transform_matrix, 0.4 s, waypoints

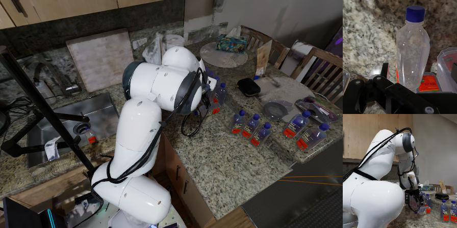R 612 279 107, 29 -9 -95, 30 96 0, 87. Camera 0 -207 897, 38 52 -76, 80 -60 0
matrix: -0.909 0.296 0.295 0.612 0.281 0.955 -0.092 0.279 -0.309 -0.001 -0.951 0.107; gripper: 0.087

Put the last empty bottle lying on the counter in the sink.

matrix: -0.914 0.282 0.293 0.627 0.268 0.959 -0.090 0.273 -0.306 -0.003 -0.952 0.022; gripper: 0.088
